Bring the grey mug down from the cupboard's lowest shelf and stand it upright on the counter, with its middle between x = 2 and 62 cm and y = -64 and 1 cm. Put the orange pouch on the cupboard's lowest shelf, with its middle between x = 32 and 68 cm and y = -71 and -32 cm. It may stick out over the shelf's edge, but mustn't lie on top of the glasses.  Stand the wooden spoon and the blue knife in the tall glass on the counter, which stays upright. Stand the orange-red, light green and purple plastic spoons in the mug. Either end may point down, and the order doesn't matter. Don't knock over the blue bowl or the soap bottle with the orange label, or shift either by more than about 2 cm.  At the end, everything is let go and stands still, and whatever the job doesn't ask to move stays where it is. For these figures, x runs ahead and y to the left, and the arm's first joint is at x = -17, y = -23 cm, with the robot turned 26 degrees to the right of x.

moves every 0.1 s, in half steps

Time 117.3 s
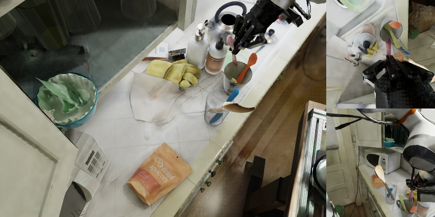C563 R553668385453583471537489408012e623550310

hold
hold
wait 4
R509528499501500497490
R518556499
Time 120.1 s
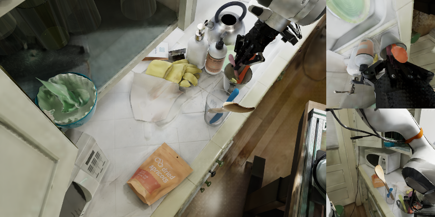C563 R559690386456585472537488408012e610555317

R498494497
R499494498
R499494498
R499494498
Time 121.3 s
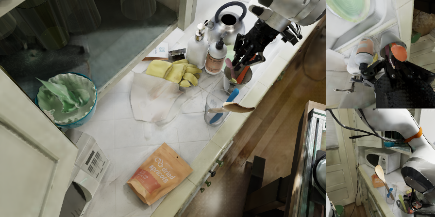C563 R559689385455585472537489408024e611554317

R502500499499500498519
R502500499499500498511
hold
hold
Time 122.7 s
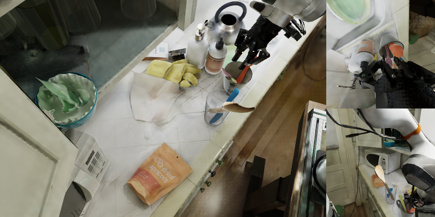C563 R561685386458587472537488408040e615553315

R473366486506504503500
R445362463511506503500
R427388443514504504500
R419420434515504502500
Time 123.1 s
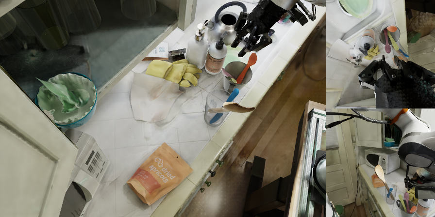C563 R554666384458588478535493406040e629550306

R423446432516504500500
R447474450511504498500
R449482453512504497500
R446484455513506499500
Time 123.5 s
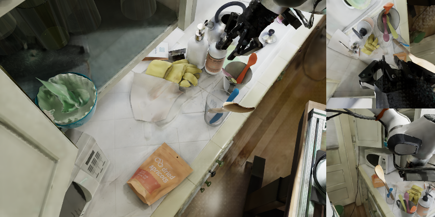C563 R544659376459590485533499406040e635549300

R435480453515506498500
R448484459511504498500
R444484456512502497500
R443486455514504496500
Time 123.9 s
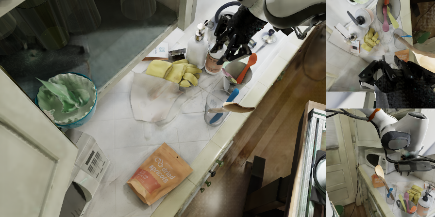C563 R535656370460591492532505405040e637549297

R433486449517504497500
R447490457512502497500
R447494454512502497500
R445496454512504497500
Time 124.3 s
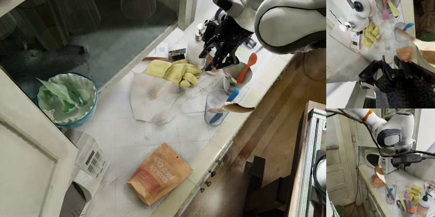C563 R526653363461592499531512406040e636549295

R436496447515504498500
R448500456511502498500
R450506451512502497500
R449510449514502496500
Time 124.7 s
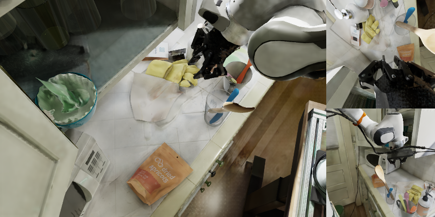C563 R517651355462592506530518406040e634549293

R440514442516502495500
R452516454512502497500
R454524453512502497500
R454530453514502496500
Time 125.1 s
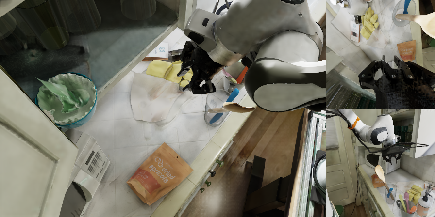C563 R510651346463592513530525408040e632549291

R450534443516502495500
R460532456511500496500
R463536452511500498500
R463540452512500497500
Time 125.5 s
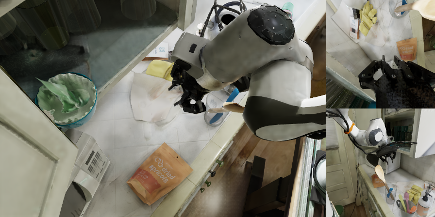C563 R504653336464591520531532410040e629549290

R458544441515500498500
R467540452511500498500
R469544448509500499500
R471546447511500498500
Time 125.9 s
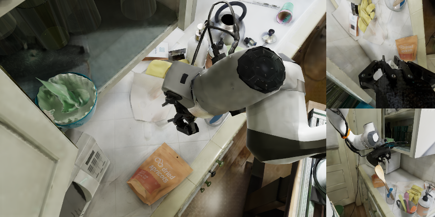C563 R500658327465589527532539414040e625549288

R468550438513498499500
R472542449507498500500
R472544445507498500500
R472546445507498500500
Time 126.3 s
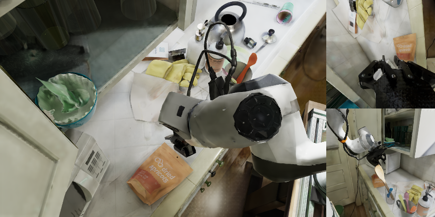C563 R498663317464587533533545417040e621549287

R470552434510496501500
R474544448506498499500
R476548447506498499500
R477550449511498498500
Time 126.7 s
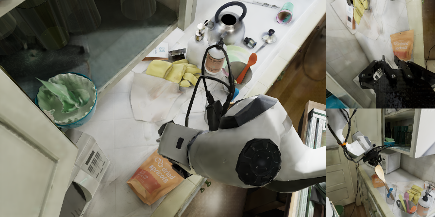C563 R496668307461584537535551421040e616550288

R477556437513498499500
R479546452508500498500
R478550448508498498500
R478552443511498498500
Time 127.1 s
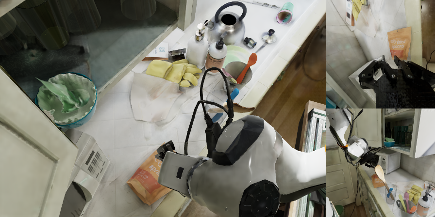C563 R495674299460581542537556426040e611551290

R480560431513496499500
R482552438509498499500
R481556437510496501500
R480560440514496501500
